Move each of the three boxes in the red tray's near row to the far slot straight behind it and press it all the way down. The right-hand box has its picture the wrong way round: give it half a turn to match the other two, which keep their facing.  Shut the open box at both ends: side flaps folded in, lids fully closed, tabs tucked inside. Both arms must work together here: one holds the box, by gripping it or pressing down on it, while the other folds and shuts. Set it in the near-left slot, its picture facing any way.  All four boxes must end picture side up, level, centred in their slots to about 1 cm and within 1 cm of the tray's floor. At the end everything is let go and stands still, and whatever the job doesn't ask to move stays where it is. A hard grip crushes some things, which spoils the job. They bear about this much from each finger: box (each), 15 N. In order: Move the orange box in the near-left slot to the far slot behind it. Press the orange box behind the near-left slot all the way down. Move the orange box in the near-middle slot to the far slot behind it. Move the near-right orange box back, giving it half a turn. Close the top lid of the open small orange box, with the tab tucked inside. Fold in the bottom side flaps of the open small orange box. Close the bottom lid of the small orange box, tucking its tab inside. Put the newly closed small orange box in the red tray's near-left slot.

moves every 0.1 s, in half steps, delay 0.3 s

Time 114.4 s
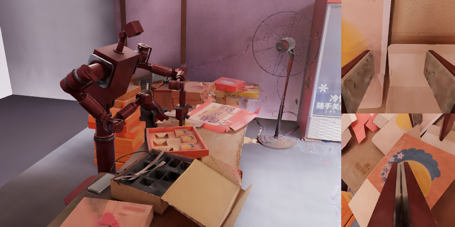C519 R496688753559567545532532411000e413666666 L521702753500600501463501407044e524622823

L496500501
L496500501
L494502502
L494500502
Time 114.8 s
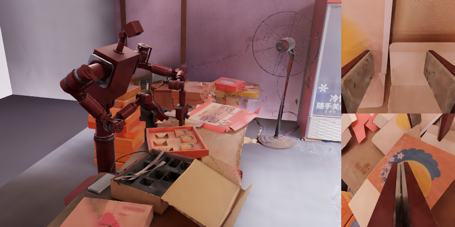C519 R496688753559567545532532411000e413666666 L520702753500600501462500407044e524622823

L497500503
L497500503e495510504
L496500501e495512504
L494500500
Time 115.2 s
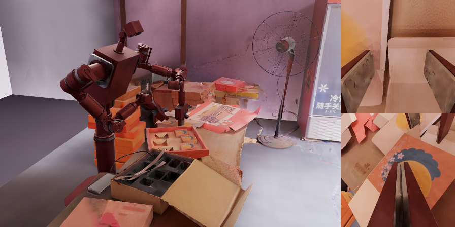C519 R496688753559567545532532411000e413666666 L519702753500600500462500407044e524622824

L494500502
L496500501
hold
hold
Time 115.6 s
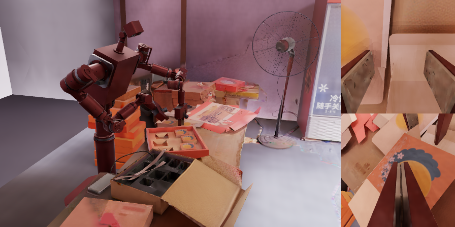C519 R496688753559567545532532411000e413666666 L519702754500600500462500407044e523624824

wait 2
R500502500
R500504500
R499506498
R499506498
hold
R499502498
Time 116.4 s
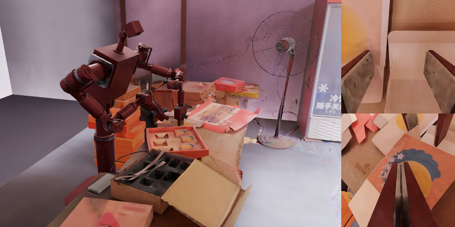C519 R496688753559567545532532411000e413666666 L518702754500600500462500407044e523624824

R499504498
R497506499
R499506498
hold
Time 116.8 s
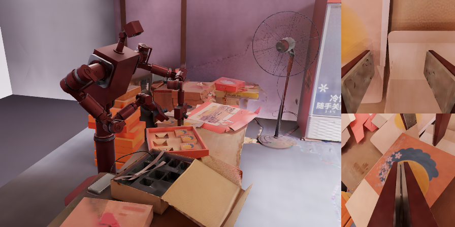C519 R496689752559567545532532411000e413666666 L518702754500600500462500407044e523624824

hold
R498502501
R499506498
R499506498
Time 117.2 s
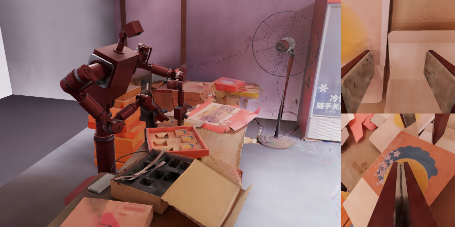C519 R496690752559567545532532411000e413667665 L518702754500600500462500407044e523624824

hold
R499502498
R499504498
R499506498
R499504498
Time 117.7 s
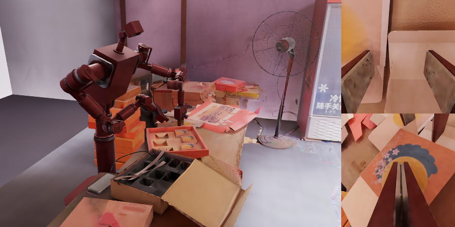C519 R496691752559567545532532411000e412667665 L518702754500600500462500407044e523624824

R499504498
R497506499
R498504501
R500504500
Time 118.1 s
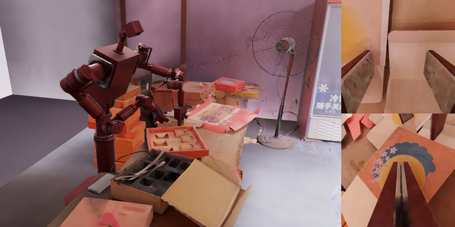C519 R496691751559567545532532411000e412667664 L518702754500600500462500407044e523624824

R499504498
R500500500
R500500500
hold
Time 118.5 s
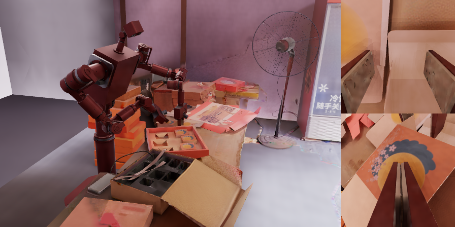C519 R496692751559567545532532411000e412667664 L518702754500600500462500407044e523624824

hold
R499502498 L492498494
R499504498 L483496489
L481498481
L484500478
L491500486
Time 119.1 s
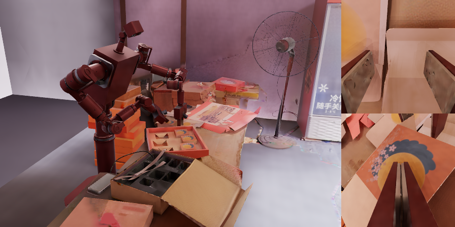C519 R496692751559567545532532411000e412668664 L517702753500600500462500407044e523624824

L486500490
L479500488
L484500491
L492500496e493514498
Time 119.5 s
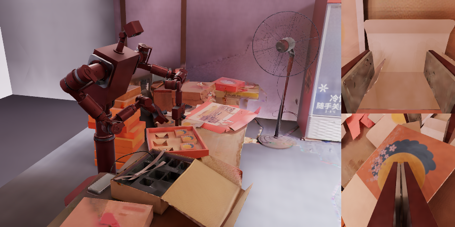C519 R496692751559566545532532411000e412668664 L514702749500600500462500407044e523625820

L507500495e495510498
L520502491
L526500491
L524498485
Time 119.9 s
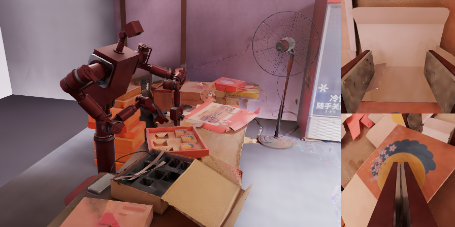C519 R496692751559566546532532411000e412668664 L512702748500600501462500407045e522626818

L521500482
L517500483
L504500482
L493500475
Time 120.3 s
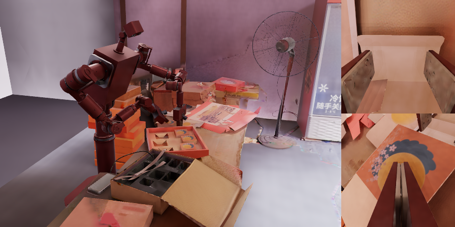C519 R496692751559566546532532411000e412668664 L517702746500600501463501407045e522625816

L492500477
L489500481
L482500481
L476498494
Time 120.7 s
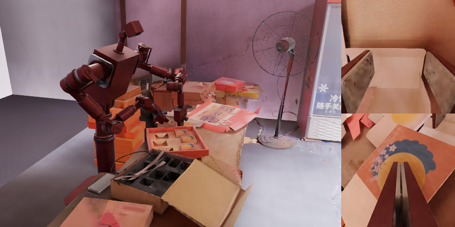C519 R496692751559566546532532411000e412668664 L518702741500600500462500407045e522625812

L475500507
L479500512e493516509
L492500518e494514519
L502502525
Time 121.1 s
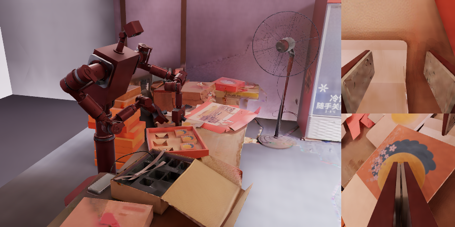C519 R496692751559566546532532411000e412668664 L514702739500600500462500407045e522625810

L504502518
L503500514
L505500519
L498500524
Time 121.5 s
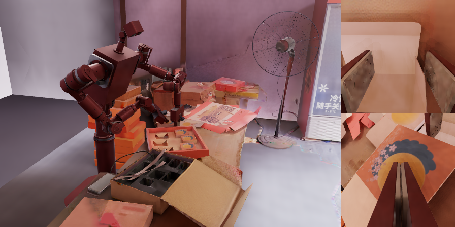C519 R496692751559566546532532411000e412668664 L512702743500600500463500407045e521627813

L492500524
L489500517
L489500510
L493500505
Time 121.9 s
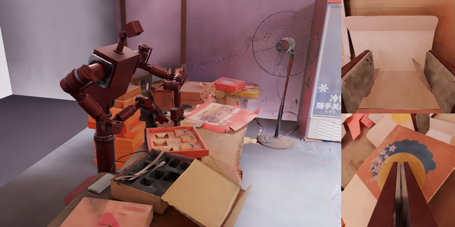C519 R496692751559566546532532411000e412668664 L512702747500600500462500407045e521628817

hold
L511500494
L522500490
L526498491
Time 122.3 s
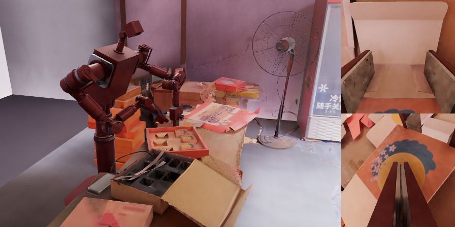C519 R496692751559566546532532411000e412668664 L511702748500600500462500407045e521628819

L526498489e498502494
L526500489e497504492
L524500489
L517498494
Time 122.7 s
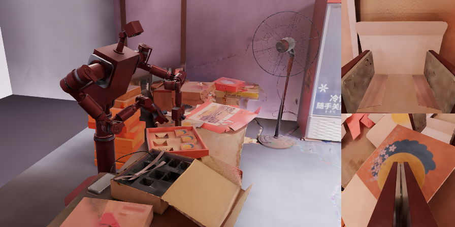C519 R496692751559566546532532411000e412668664 L515702747500600501462501407045e521627818

L518498491
L524500489
L526500489
L526500489
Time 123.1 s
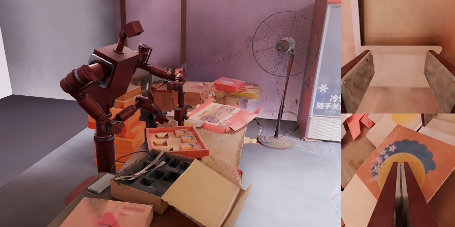C519 R496692751559566546532532411000e412668664 L519702746500600501462501407045e521627816

L526500489
L524500489
L512512493
L503524497
